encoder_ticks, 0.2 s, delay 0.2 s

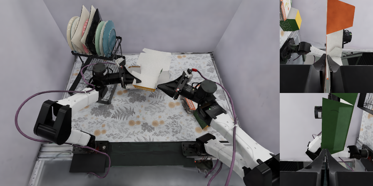R joints 24 50 33 18 -35 92, 215 -66 325, 51 86 2, 1 2 -100, 0. L joints -20 83 45 37 60 -91, 271 33 285, 19 -98 -1, 2 0 100, 2. Camera -140 6 849, 52 3 -86, 2 -100 -2
2327,2612,2422,2257,1654,3093,0,1820,2994,2557,2470,2733,1017,2

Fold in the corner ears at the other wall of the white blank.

2326,2612,2411,2252,1653,3090,0,1820,2994,2557,2470,2733,1017,0
